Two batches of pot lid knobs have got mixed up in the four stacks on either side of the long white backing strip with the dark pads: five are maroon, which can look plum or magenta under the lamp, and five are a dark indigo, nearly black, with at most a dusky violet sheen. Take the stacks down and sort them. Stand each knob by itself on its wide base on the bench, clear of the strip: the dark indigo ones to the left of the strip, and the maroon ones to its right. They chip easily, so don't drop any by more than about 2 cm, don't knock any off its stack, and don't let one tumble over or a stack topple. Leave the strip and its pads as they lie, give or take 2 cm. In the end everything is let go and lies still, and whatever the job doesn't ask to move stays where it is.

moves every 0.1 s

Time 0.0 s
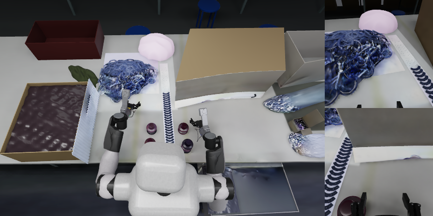C560 R560776389491561579599498513071e576766264 L452772418515557581599496485071e424762290

R490499493499493499500 L502499488499507501500
R479498487498486498500 L505499475498513503500
R475497482497482496500 L503500467497517505500
R473497481496481496500 L505501464496519505500
R473497481497480496500 L502500463496518506500
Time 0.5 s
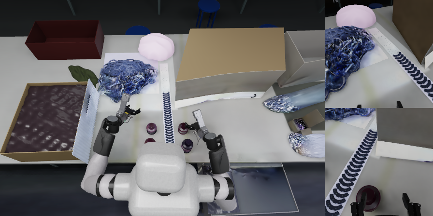C560 R549776382472566570592496539071e588762265 L455771405533561572591500459071e408754284

R473496482498480496500 L504500463496519505500e451463484
R474496482497480496500 L504500464496519505500e453458486
R473495482497480496500e534478522 L502501464496518506500
R474495483498481496500e532477525 L504501463496519506500
R474496483498481496500 L504501463497519505500
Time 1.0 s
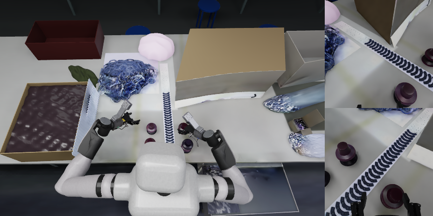C560 R534774373454571553572496569071e604752274 L458770386550568553571502430071e389736279

R474496483497480496500 L503501465497518505500
R475496483497480496500 L502501466496517505500
R475495484498481496500 L502500469497516505500
R474495484498481496500 L503500471497515504500
R474495485498481497500 L503500473497514504500
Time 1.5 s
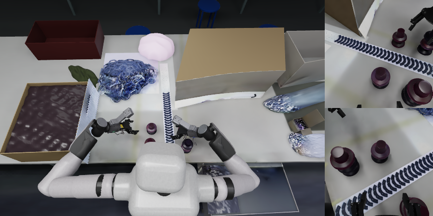C560 R519773363443577529543498590071e611743289 L459770370558574533547503412071e381720277

R474495485498481497500e502479537 L503500475498513504500
R474495484498483497500e497483535 L503500477498512503500
R474495485499485497500 L503501478497511502500
R472495484500492498500 L502501482498509502500
R474495485 L502499486499507502500
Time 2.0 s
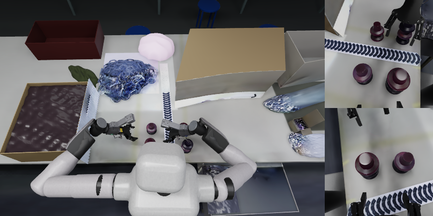C560 R506771355442580513522500598071e608739303 L460769359560578519529501404071e378712277

R480495487 L501500490499505502500
R483497490 L501500492499504501500
R485498491 L502499493500504500500
R486497490e495500507 L501499494500504501500
R489498492e501492509 L501500494
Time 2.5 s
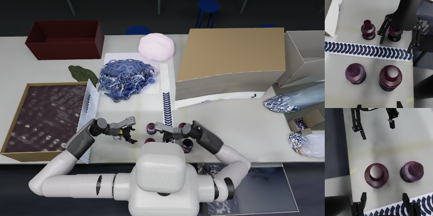C560 R497770350441580513521500598071e604741306 L461769355559579514522501402071e378710277

R493499496 L501500497499502500500
R494499496 L501500497
R495499496 L501499498500501500500
R495499496 L501499497
R495499496 L501500497500502500500
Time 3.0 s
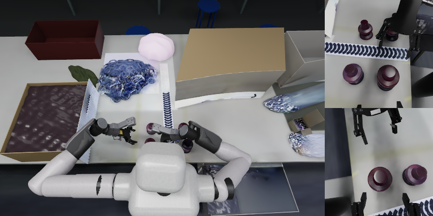C560 R494770348441580513521500598071e604738310 L461769354559580512520500402071e378709277

R496499497 L501501497
R498499498
R499499499
hold
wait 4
R490509500
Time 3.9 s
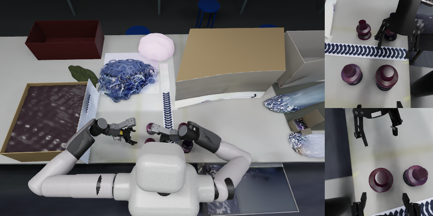C560 R493770348441580513521500598071e604737311 L461769353560579511519500402071e378709277

R482517500
R486514499
R489512500e496498506
R489513502e497495508
R491513502
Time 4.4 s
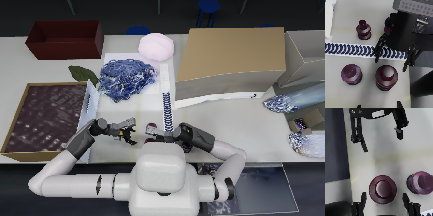C560 R486777348441580513521500598071e599738315 L461769353560579511519500402071e378709277

R493509502
R494508502
R495507502
R495507501e500493507
R495507501e501490508
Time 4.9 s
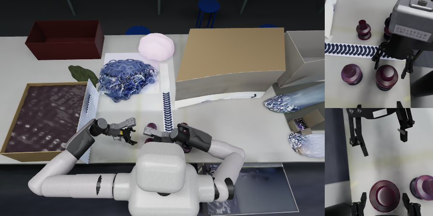C560 R483780348441580512521500598071e597738317 L461769353560579511519500402071e378709277

R498507504
R497507503
R498504502
R499502501e502494504
Re502494503
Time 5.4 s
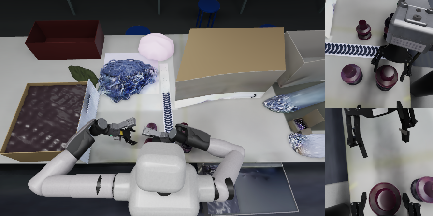C560 R481782349441580512521500598071e597736319 L461769353560579511519500402071e378709277

R502501503
R501501502
R501501502
hold
hold
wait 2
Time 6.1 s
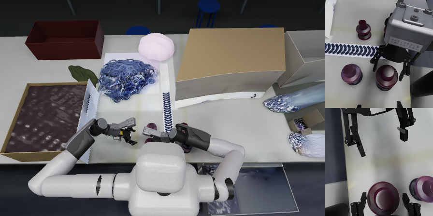C560 R482782349441580513521499598071e597736319 L461769353560579511519500402071e378709277

R500500500500500500460
R500500500500500500460
R500500500500500500464
R500500500500500500484
R500500500500500500484
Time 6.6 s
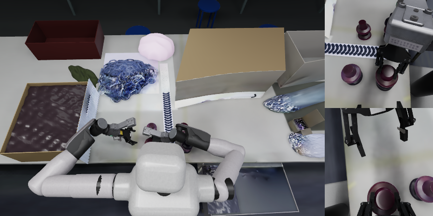C560 R482782349441580513521499598038e597735319 L461769353560579511519500402071e378709277

R500500500500500500484
hold
R501488500
R501477500
R505467503
R508464502e510477508
R517467503e519469506 L512500500
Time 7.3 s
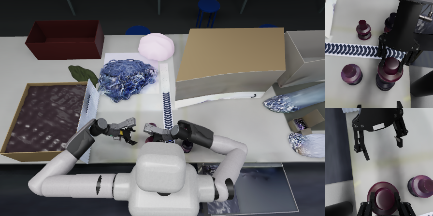C560 R485770348441580511521501598038e600730320 L461770353559580511519500402071e378710277

R524470508503499500490 L525500499
R530478506 L536498499
R532482506 L537498500
R535489506e532467482 L537497499
R536492506501500500490e531467478 L537498499
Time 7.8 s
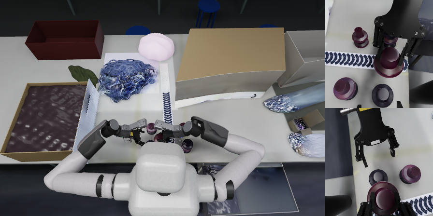C560 R500761349440579511519501598038e614716314 L477770352559580511519499402071e384725284

R539496506 L536498499
R539499506 L535498499
R538501505501499499490 L533498499
R538501505 L533498499
R538501506 L531499499
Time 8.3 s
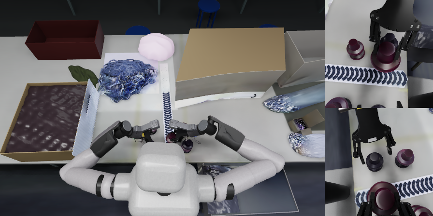C560 R518761351440580511517500599038e624706299 L493770351559580511519500402071e392736294

R538502506 L530499499
R538502505 L529499499
R538502505 L529499499e517509522
R538502505 L527499499e517507521
R538502505500500500490 L525499499
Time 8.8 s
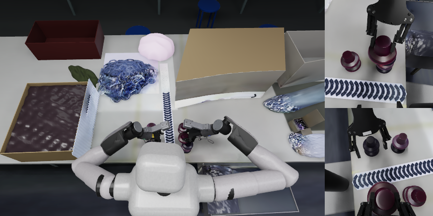C560 R537761352440579511517499599038e629701285 L507770350560580511519500402071e401741303

R538502505 L525500499
R539503505 L525500499e503482530
R538506504 L521501501e503481530
R538509504 L518500502
R536513503499500499490 L520500500
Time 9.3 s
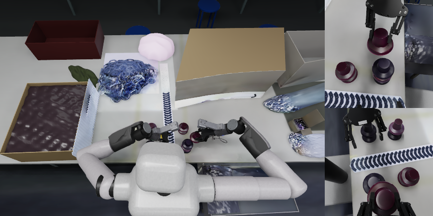C560 R555764353440579511516499599038e630697276 L518771349560579511519499402071e405738314

R534516503 L520500499e512492521
R530522502 L518500500e511491520
R528526502 L517500502
R523531500499500499490 L517500500
R518533500 L517500499e513497514
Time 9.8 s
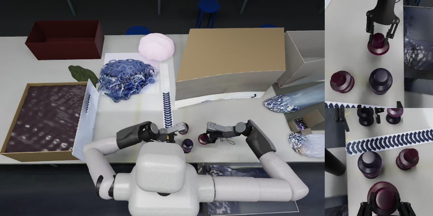C560 R569775354441580510516499599038e630697275 L527771348560579511519499402071e412737321

R511536499 L515500499e512494515
R508537499499499500490 L514500501
R504538498 L513500500
R502534498 L512501499
R500524497 L508501499e504489512
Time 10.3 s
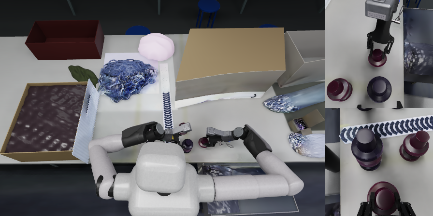C560 R572792354440580510515499599038e630701280 L534771347560579511519499402071e417737325

R499519498 L506501499e501484513
R499518500 L503501503
R499518499 L504501501
R500515499 L504500500e502488510
R500510498 L503500500e499483511
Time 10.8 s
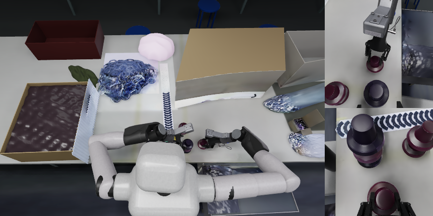C560 R572799354440580510515499599038e629703283 L536771347560579510519498402071e418732328

R499508499 L501500503
R499508499 L502501502
R499508499 L503501501e501486509
R500508499 L503500500e501481511
R500509499e499508501 L501500503
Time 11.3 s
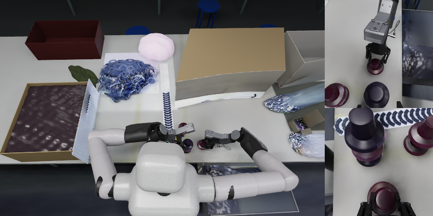C560 R572803354441580510515499599038e629704284 L538771347560579511519499402071e418726332

R500507499e499507500 L501500502
R499504497 Le501489506
R499502498 Le500489506
L498501503
L499501502
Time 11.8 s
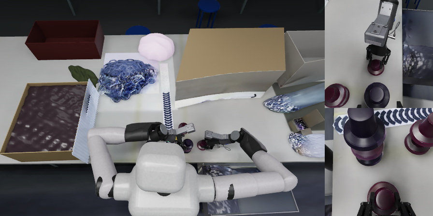C560 R572804354440580509515500599038e629706284 L538771347560579511519500402071e418723334

hold
hold
hold
R500500500500499500533 L506508502
R500500500500500500533 L511515503
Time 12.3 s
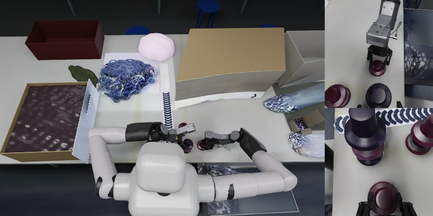C560 R572804354441580509514500599055e629706284 L539773348560579512519500402071e419723334

R500500501500500500525 L511517502
R500500500500500500506 L506510500e507492507
L505508500e506489508
L505507503
L506508502
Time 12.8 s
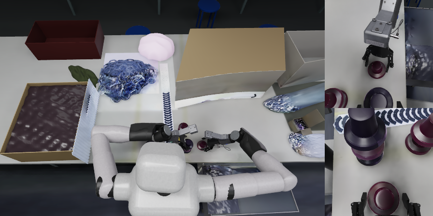C560 R572804354441580509515500599069e629706284 L543778349560579511519500402071e423721337

L505507501
L505507500
L505508499e506497504
L505507500e506496504
L503505501
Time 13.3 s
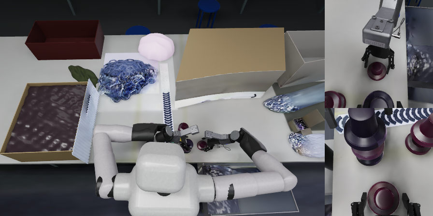C560 R572804354441580509515500599069e629706284 L545781349560579511519500402071e425721338

L502502501
hold
hold
hold
hold
L500500500500500500460
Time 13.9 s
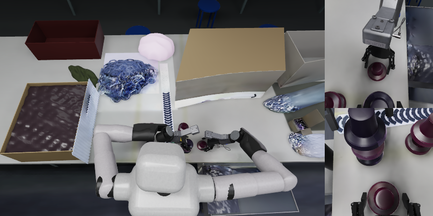C560 R572804354441580509515500599069e629706284 L546781349560579511519500402064e426721338

L500500500500500500460
L500500500500500500464
L500500500500500500483
L500500500500500500485
L500500500500500500485
L500500500500500500485
R498495500 L497490500
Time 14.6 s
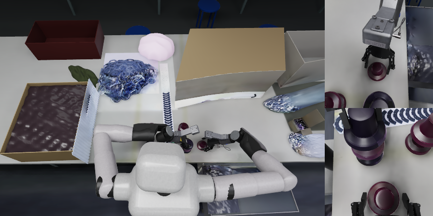C560 R572804354441580509515500599069e629706284 L545781349559580511519499402038e425721338

R497489499 L494481501
R496487499 L483477506501499500490
R495488499 L472481507
R493489498 L466488508501498500490
R493489498 L464492508501497500490
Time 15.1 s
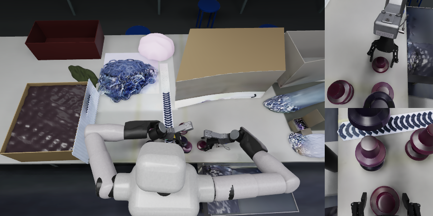C560 R569799353441580509515500599069e630704282 L534773351559580512520500402038e415715335

R493489498 L464495508
R492490498 L464497508500498500490e470484482
R492491498 L463500508
R492491498 L462501508501498500490
R493492499 L462501507500497500490
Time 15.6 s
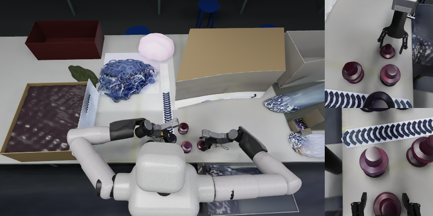C560 R565794351441580509514500599069e630702280 L516773355559580514523500403038e400709325

R492492499 L463501507500497501490
R493492499 L464501508
R493492498 L463501507500498500490
R493493499 L462501507500497500490
R492493499 L463501507500497500490
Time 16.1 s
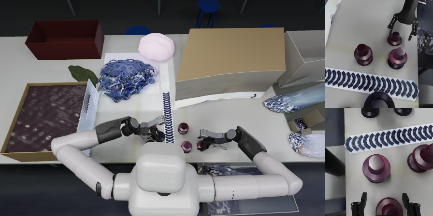C560 R561791350441580509514500599069e630701279 L498774359558580515526500403038e389704313

R493493499 L463501507500497500490
R493494498 L462501508e486497471
R494494499500499500500 L462501508500497500490e488498472
R493494499 L463502507500497500490
R493494499 L463504507500497500490
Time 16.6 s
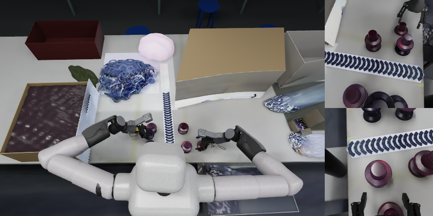C560 R558788349441580508514500599069e630701279 L480774363558580517529500404038e382702300

R493495498 L463505507500497500490
R494495499 L463509508500497501490
R494495499 L464512507
R494495499 L467517506500497500490
R495495499 L469522505500497500490
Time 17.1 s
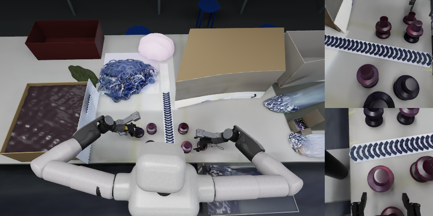C560 R555786348440580508513500599069e630701279 L463780367557579520532501405038e379700293

R495495499 L474528502499497500490
R495496500 L479531502
R497497500 L488521500
R497497500 L493519499
R497497500 L495520501500499500490
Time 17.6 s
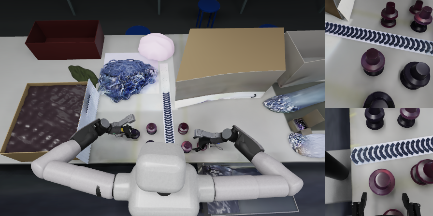C560 R553785348440580508513500599069e630700279 L456791369557579521534500406038e379702293

R497497500 L494521499
R498498500 L497518499
R498498500 L498515499
R498498501 L499513498
R499498501 L499511499
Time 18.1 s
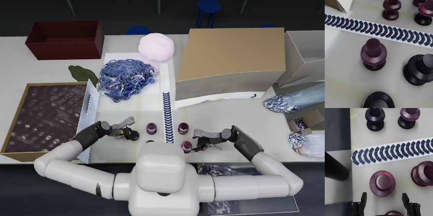C560 R552784348440580508513500599069e630700279 L454799369557580521535500406038e380704295

L499507499
R498498500 L499506499
R498498500 L500507500
R498498500 L500509499
R499498501 L500509499e501507500
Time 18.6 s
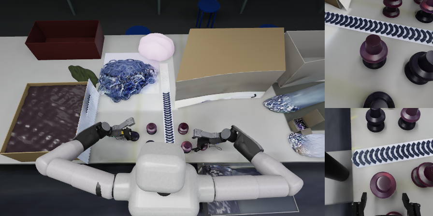C560 R551783347440580508513500599069e630700279 L454802369557580521535500406038e381705296

L500506499e500506498
L501502499
hold
hold
hold
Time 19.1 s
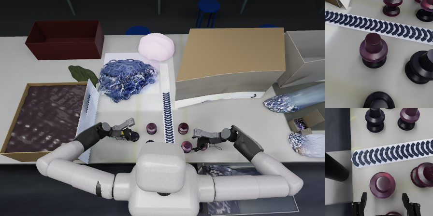C560 R551783348440580508514500599069e630701279 L454803369557580521535500406038e381707296

R493508500 L500500499500500500534
R488515501 L500500499500500500534
R488517498 L499500500500500500525
R494511499 L499500501500500500507
R495509499
